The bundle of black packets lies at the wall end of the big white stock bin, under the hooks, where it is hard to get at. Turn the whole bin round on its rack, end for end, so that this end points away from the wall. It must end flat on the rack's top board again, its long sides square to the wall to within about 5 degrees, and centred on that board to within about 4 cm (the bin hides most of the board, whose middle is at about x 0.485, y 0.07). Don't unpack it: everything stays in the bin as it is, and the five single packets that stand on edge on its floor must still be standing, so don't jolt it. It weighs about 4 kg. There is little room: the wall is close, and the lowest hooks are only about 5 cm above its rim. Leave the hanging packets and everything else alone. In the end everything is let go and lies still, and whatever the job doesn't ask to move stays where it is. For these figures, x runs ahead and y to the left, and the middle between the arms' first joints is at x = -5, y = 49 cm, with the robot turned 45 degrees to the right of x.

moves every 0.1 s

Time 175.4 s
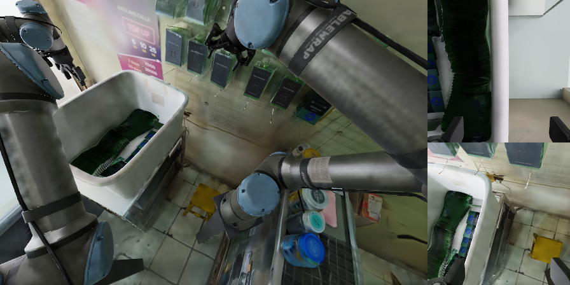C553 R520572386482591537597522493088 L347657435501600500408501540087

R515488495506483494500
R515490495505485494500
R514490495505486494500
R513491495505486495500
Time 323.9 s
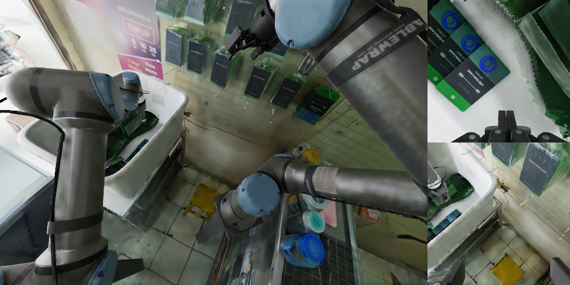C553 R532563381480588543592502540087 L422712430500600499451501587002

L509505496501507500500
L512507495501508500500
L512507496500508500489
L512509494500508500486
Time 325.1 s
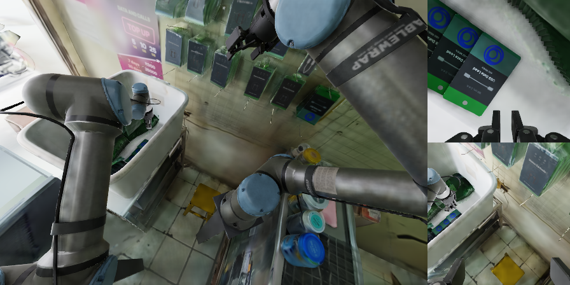C553 R532563381480588543592502540087 L432722426500600500476500597016

L503513497500507500489
L504516497500508500486
L505516497500508500487
L505515498500508500500
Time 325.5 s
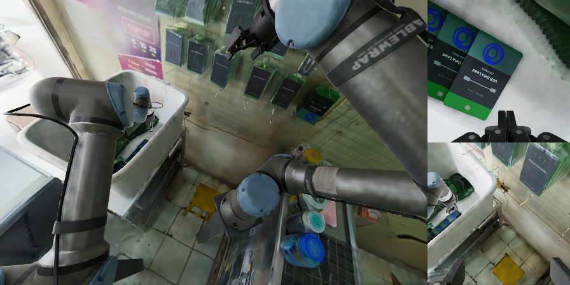C553 R532563381480588543592502540087 L434728425501600500485500599003

L503512499500506500500
L502513499500506500500
L501513499500506501496
L502516499500508501514
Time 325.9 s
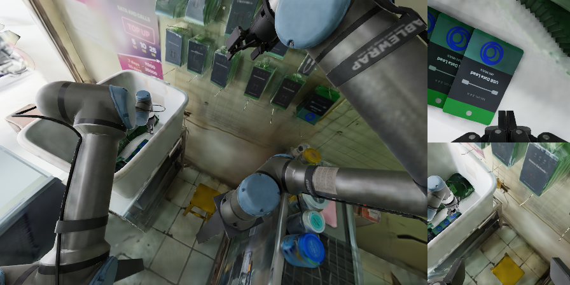C553 R532563381480588543592502540087 L434733424500600499493501600002

L502516500500508500500
L502516500501508500500
L502512500501506500489
L501512500500506500486
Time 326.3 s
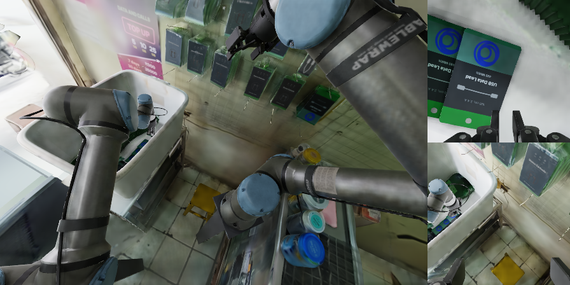C553 R532563381480588543592502540087 L435738424500600500502500600010

L501514499500507500487
L501516500500508500500
L501516500500508500500
L500516500500507500500
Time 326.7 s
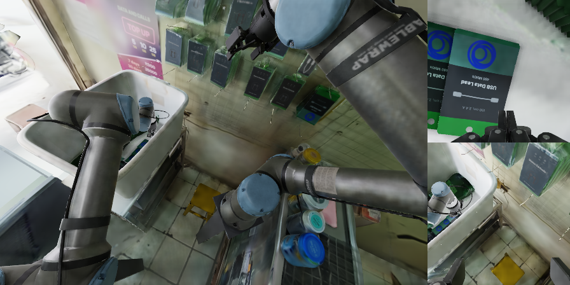C553 R532563381480588543592502540087 L436744424500600500512500599004

L500512499500506500496
L500511500500505500514
L500510500500506500500
L500512500500506500500
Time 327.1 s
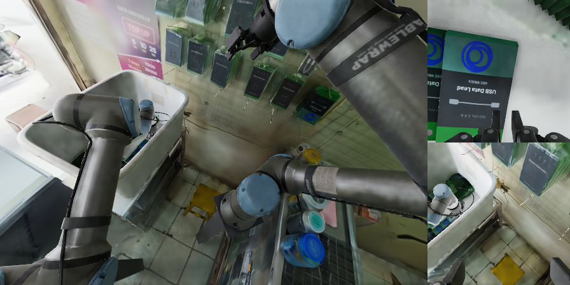C553 R532563381480588543592502540087 L436748424500600499519501598016

L500511500500505500489
L500510501500504500486
L500508500500504500487
L500507500501504500500
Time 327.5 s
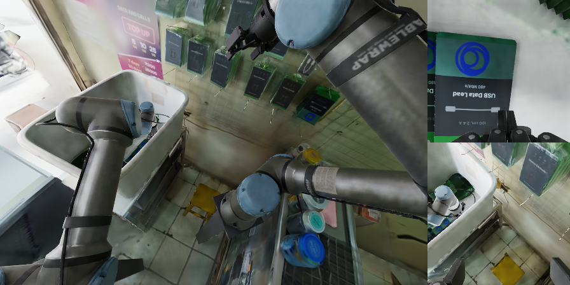C553 R532563381480588543592502540087 L436752424500600499524501597004

L500506501501504500500
L500506501500503500500
L500506499500503500496
L500505500500502500514
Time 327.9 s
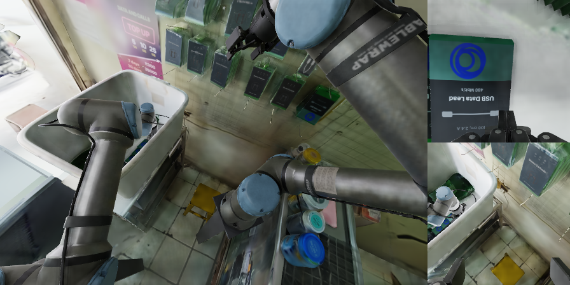C553 R532563381480588543592502540087 L436754424500600500528500596002

L500505500
L500505500500502500500
L500504500500502500489
L499503500500502500486
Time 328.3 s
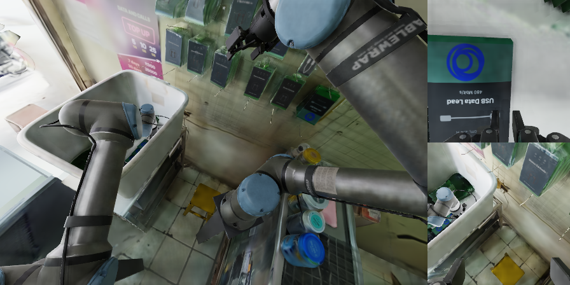C553 R532563381480588543592502540087 L436755424500600500530500595010

L499503500500502500487
L500503500
L499503500
L499502501500501500500
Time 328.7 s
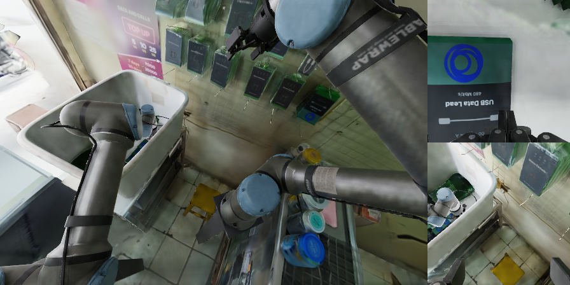C553 R532563381480588543592502540087 L436756424500600500532500595003

L499502500
L499503500500502500496
L499503500500501500514
L499502501
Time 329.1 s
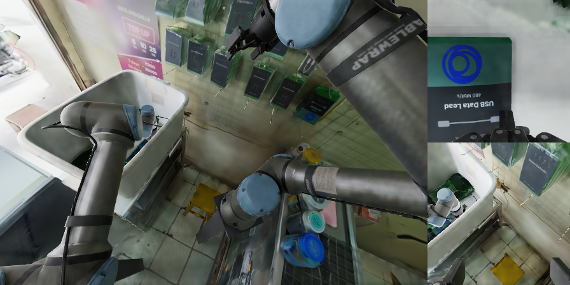C553 R532563381480588543592502540087 L436757423500600500534500594008

L499501501500501500500
L500502500500501500489
L500503500500502500486
L499502500500501500487
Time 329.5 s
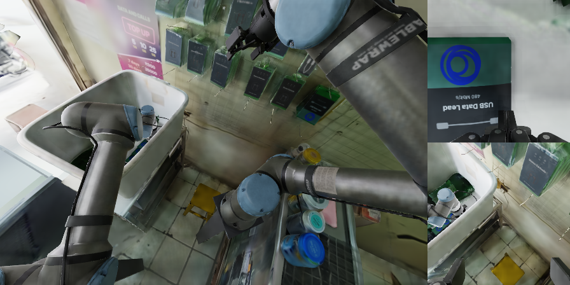C553 R532563381480588543592502540087 L436758424501600499535500594003

hold
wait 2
L499501500
L499502499
L499502499
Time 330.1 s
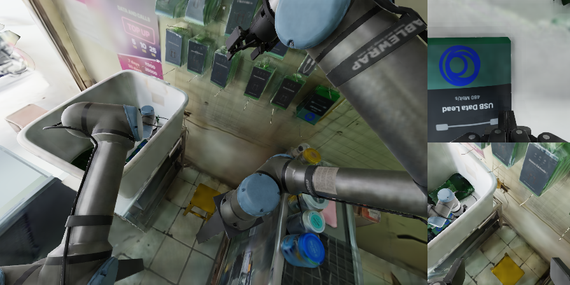C553 R532563381480588543592502540087 L436758423501600499536500593004

L499502499
L499502499
L499503499
L499503499
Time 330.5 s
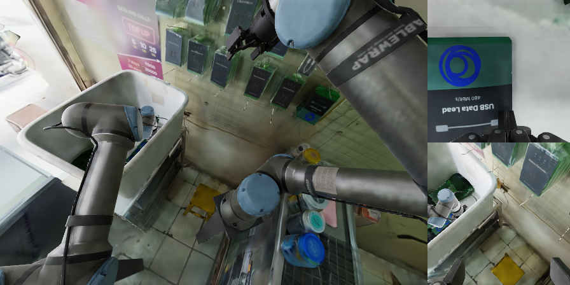C553 R532563381480588543592502540087 L436759423501600499536500593004

L499503500
L499503501
L499503501
L499503500
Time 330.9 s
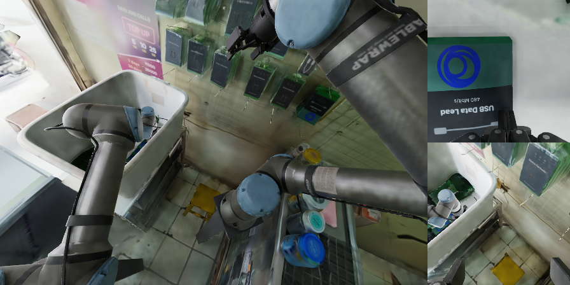C553 R532563381480588543592502540087 L436760423501600499536500593004

L499502500
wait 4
L500501501
hold
L501501502
